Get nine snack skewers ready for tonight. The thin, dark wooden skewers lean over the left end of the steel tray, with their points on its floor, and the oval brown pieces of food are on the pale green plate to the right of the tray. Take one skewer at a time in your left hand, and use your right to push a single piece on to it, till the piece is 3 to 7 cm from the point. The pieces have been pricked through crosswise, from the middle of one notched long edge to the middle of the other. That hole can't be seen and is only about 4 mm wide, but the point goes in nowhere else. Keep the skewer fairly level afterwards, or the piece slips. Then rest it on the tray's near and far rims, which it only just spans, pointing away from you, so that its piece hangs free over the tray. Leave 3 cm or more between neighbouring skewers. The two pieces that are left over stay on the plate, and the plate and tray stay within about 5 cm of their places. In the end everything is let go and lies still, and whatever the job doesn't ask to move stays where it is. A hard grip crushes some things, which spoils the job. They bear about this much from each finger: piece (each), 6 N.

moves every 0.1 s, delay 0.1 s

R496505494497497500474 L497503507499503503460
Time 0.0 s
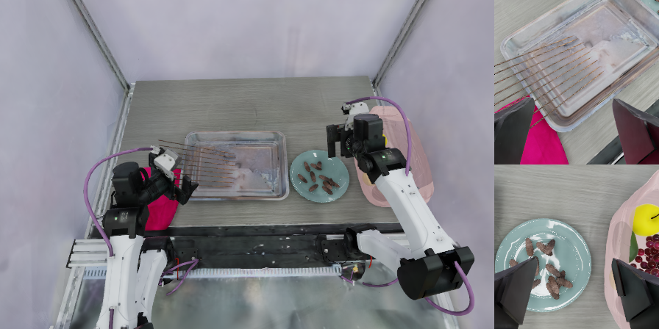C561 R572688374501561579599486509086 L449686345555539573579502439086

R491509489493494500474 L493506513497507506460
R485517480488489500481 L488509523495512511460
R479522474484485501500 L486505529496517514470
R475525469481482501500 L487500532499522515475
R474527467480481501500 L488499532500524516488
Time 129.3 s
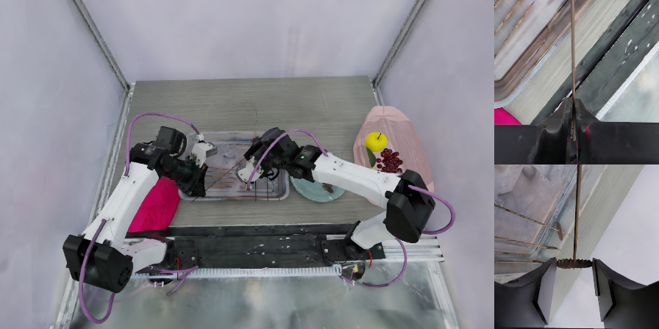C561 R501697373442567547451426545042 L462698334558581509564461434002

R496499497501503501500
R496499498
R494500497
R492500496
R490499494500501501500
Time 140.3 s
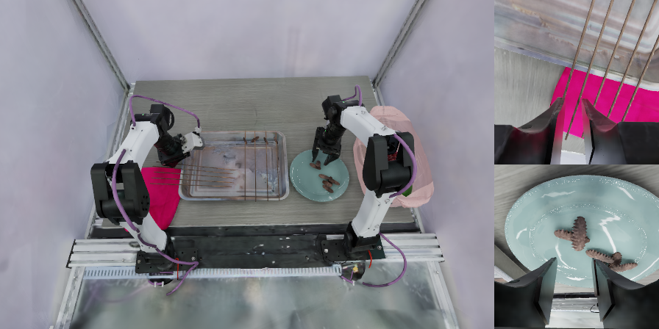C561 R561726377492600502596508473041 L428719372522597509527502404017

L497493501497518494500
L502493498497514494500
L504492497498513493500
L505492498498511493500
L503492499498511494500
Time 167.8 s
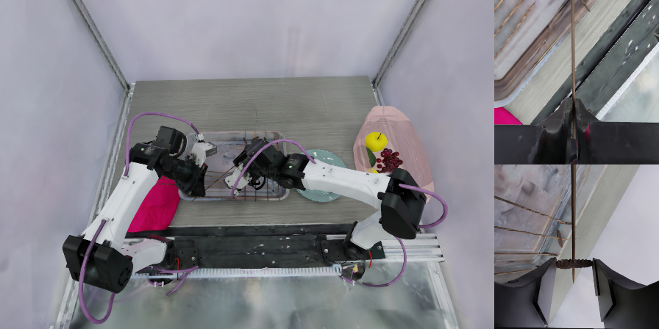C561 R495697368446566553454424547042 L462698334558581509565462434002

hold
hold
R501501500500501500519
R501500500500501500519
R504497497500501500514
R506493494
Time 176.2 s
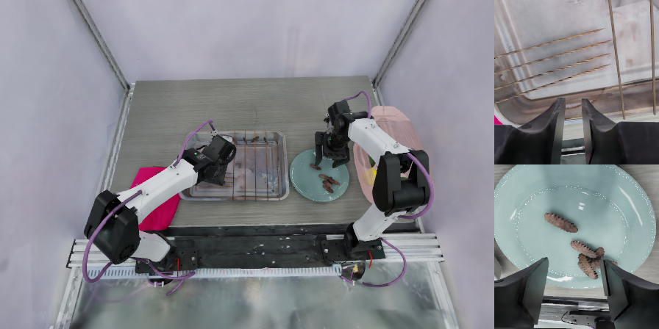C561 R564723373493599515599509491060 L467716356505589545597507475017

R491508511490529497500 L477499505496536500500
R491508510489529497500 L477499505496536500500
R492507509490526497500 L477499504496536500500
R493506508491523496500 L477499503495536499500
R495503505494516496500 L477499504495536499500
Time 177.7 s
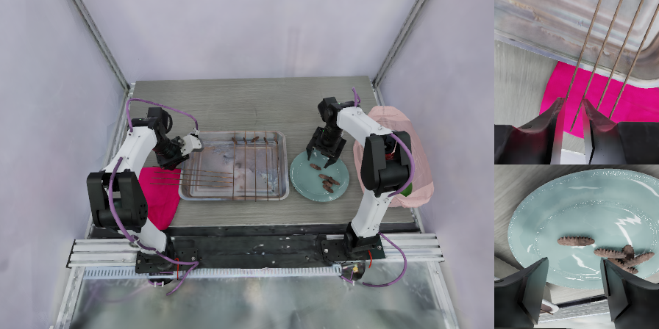C561 R560727377500600501586500449060 L428717368523597512531504405017

L495498497496518494500
L495499497496515494500
L500498495496512494500
L502498495496511494500
L503498495496510494500
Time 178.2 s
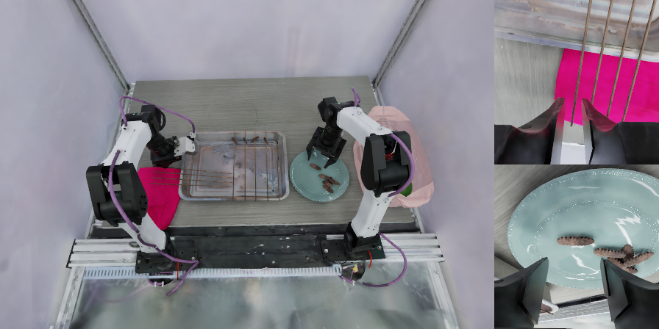C561 R560727377500600501586500449060 L423717370523597506514502401017

L501498495496509494500
L499499496496508494500
L500498495496507494500
L503498494497505494500
L506498493497503494500
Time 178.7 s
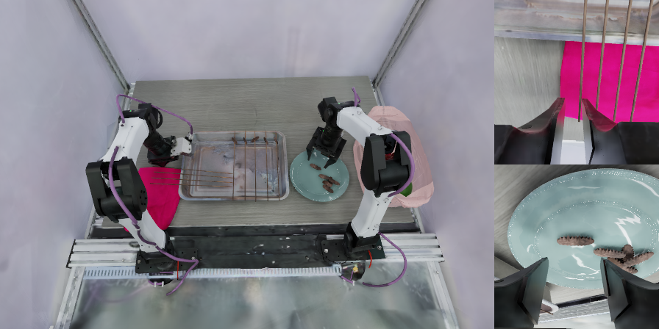C561 R560727377500600501586500449060 L421717371523597502505501400017

L508498492497502494500
L508498492497501494500
L508498493497501494500
L507498494498500495500
L506498496499500496500
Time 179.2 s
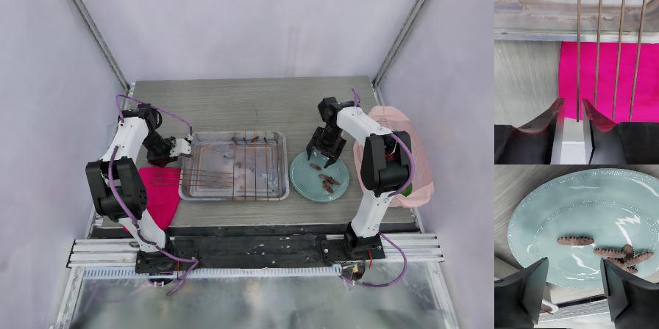C561 R560727377500600501586500449060 L421717370525597500503499400017

L504499498499500497500
L502499499
hold
hold
hold
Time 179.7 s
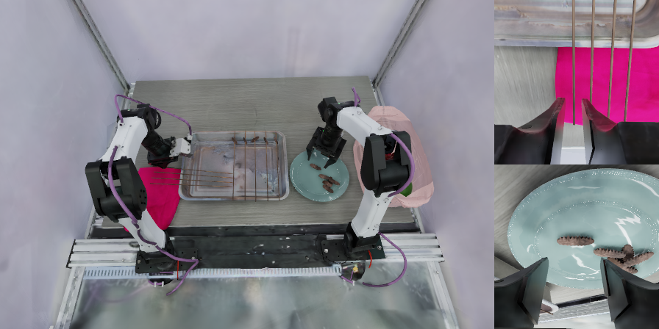C561 R560727377500600501586500449060 L423717369528596499503498400017

hold
R501507499 L496507501
R501512498 L493513501
R501514497499500499500 L492515501
R502517496 L494518501
R502519494 L498520499
R502519493 L500519499
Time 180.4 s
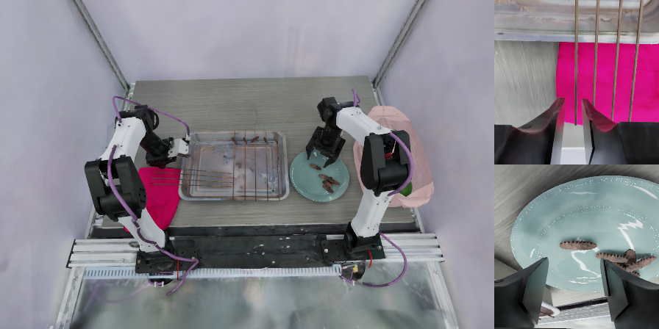C561 R560729378500600502586501449060 L421719369528596499503498400017

R502517493 L500518499
R502517494 L500513500
R502517494 L500511499
R502518494 L500509499
R502516494 L500508498
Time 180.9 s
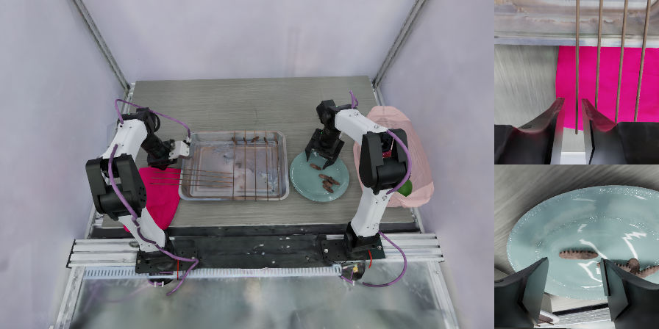C561 R560732378500600501586501449060 L421722370528596500503499400017

R502513493 L500508497
R502510493 L500508497
R502509492 L500507497
R502508492 L500504499
R503508491
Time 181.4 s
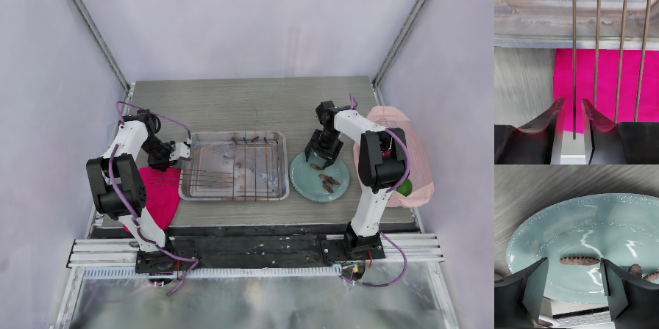C561 R560734379500600502586501449060 L421723369528596499503498400017

R502507492
R502504496
R501502499
R501502499
R501502499
R501502499500500500483 L500500499500501501482
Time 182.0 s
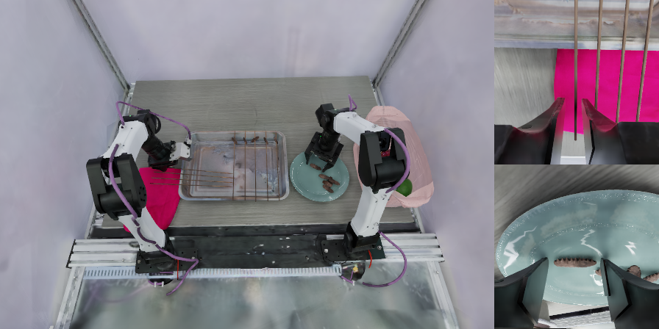C561 R560735377500600500586499449060 L421724369528596499503498400017

R501502499500500500483 L499500499500501501482
R502502499499500499488 L499500499500500501490
R501501499
hold
hold
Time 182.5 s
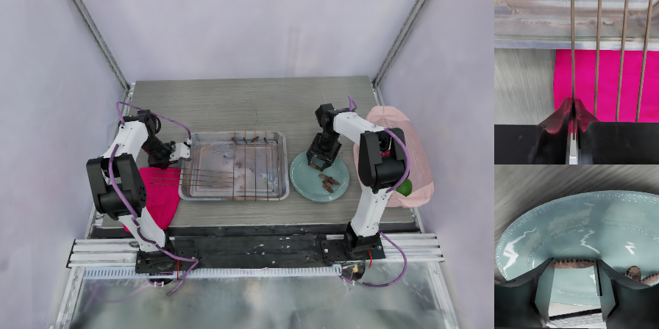C561 R560736377501600500586499449046 L421724369528596499503498400002

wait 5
R501494499 L498497500
R501487499 L497494500500500502499
R499480500501497499500 L495491500500499503499
R498472501503493498500 L494487500500498504499
R493469504507486497500 L489482499500493502499
R489467508511480497500 L485478498500488501499
R487466509514476496500 L483470495501486496499
R488463510516474496500 L483463493503485490499
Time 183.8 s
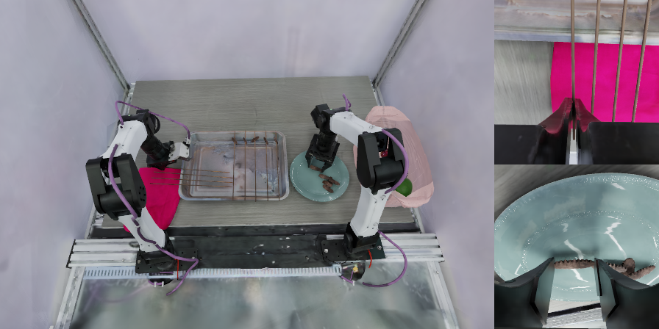C561 R559734375506600499591494459046 L418723368526596498507496400002

R489463511517473496500 L493459488504486486499
R490466511516473496500 L506458484504487482499
R491469509515474496500 L526464479501487482499
R491472509515474496500 L539470475498485482499
R493476508513480497500 L538477479497487485499
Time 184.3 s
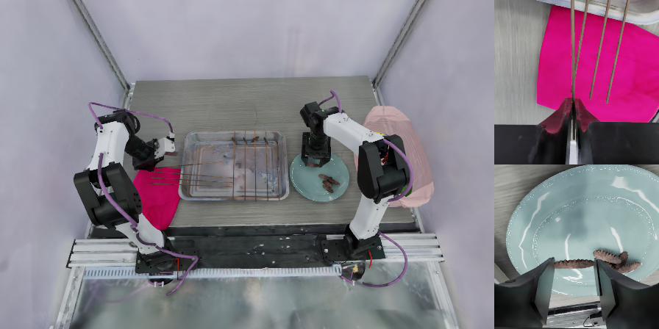C561 R555727375511599512599491488046 L414713362534594505523496403002

R493476508513481498500 L542483476495485486499
R493476509513481498500 L546485476494485486499
R493476509513482498500 L544486477494485487499
R491475509514481499500 L546483478495484487499
R490474510514481499500 L547481479494483487499
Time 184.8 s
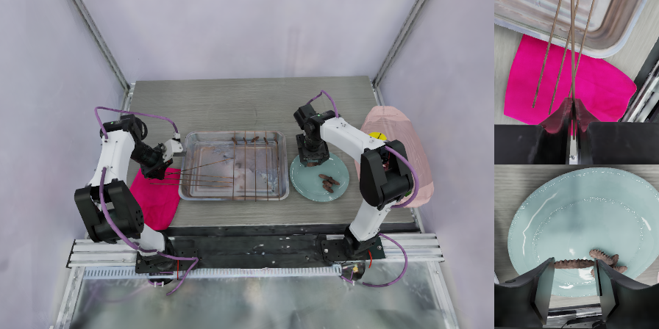C561 R554724375512597521598485510046 L425709353541591504536488408002

R490475509514481499500 L546483479494484487499
R489474510514481499500 L548482480494483487499
R489474510514481499500 L548482480494482487499
R490474510513481499500 L548482481494483487499
R489474510514481499500 L550480482494483486499
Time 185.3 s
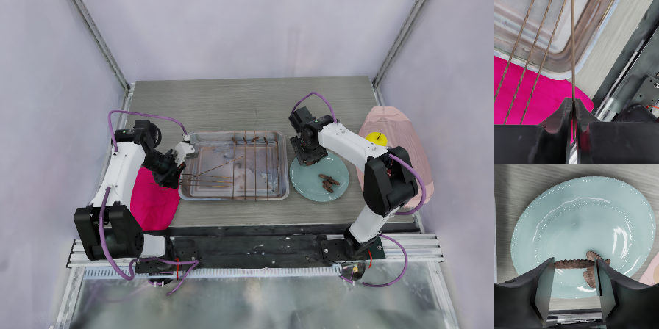C561 R551721374511594531593479530046 L439706343546589504549478416002

R489474510514481499500 L550480484494482486499
R489474510514481499500 L550480485494482486499
R487473510515479499500 L549480486494483486499
R486472510516476499500 L548479488494483487499
R485472510516474498500 L537483494496487488499
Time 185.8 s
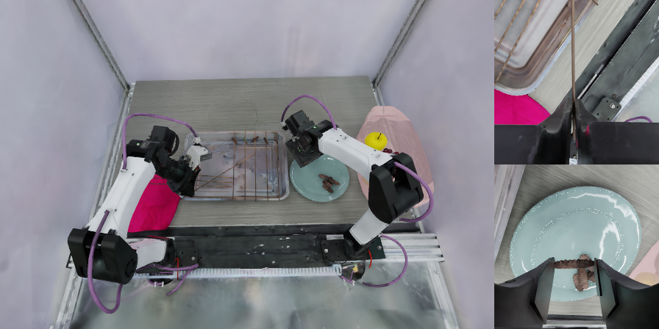C561 R549718374508591540583472548046 L454702335551586506561469427002

R484472511517473498500 L526486499498490490499
R483473512517472498500 L515490504499493492499
R483475511517472498500 L511491505500496492499
R482475512517472498500 L510491505501498493499
R481474512518472499500 L510491505502499493499
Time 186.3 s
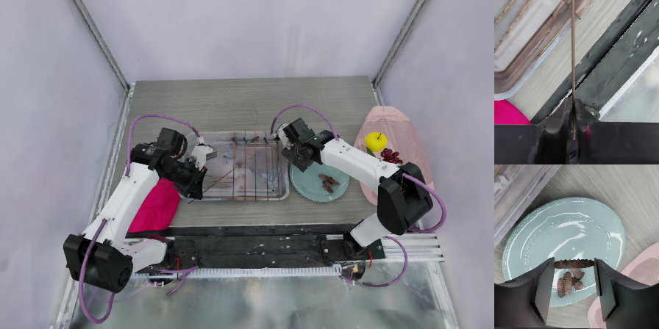C561 R546716374500587549563462568046 L460700333553584508566464434002

R480473513518472499500 L509492504502500494499
R479473512518471500500 L507493503502500495499
R477472512518471500500 L504495502501501497499
R476473511517470501500 L502496502
R475473510517470501500 L501497501
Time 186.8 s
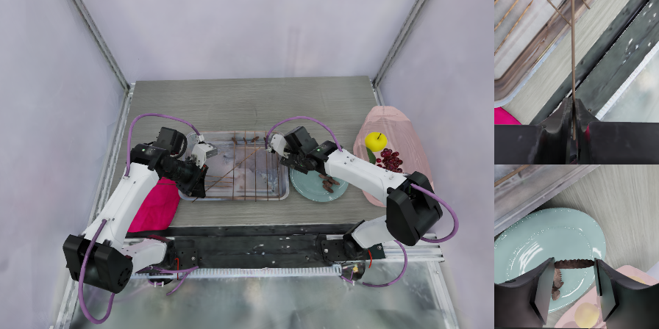C561 R543715374491582557536449579046 L462698334558581508564461434002

R474473509516469501500 L500498502
R473472509516469501500 L499498502
R472472508516469501500 L499498502
R472471508517469501500
R472472506517468501500
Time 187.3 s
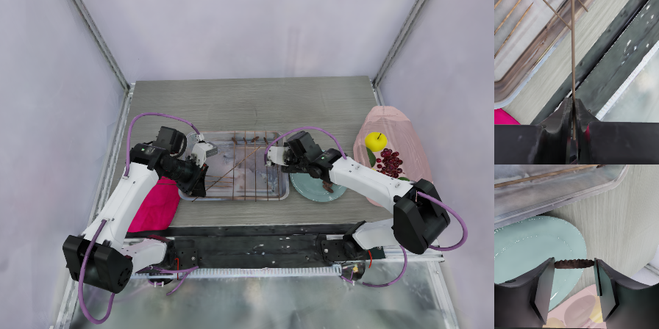C561 R540713375478578559506441580046 L463698334558581509564461434002

R472471506517468502500 L499502499
R472470506517468502500 L499502499
R470471507517468502500 L499502499
R468472507517468502500 L499502499
R466474509515471502500 L499502499
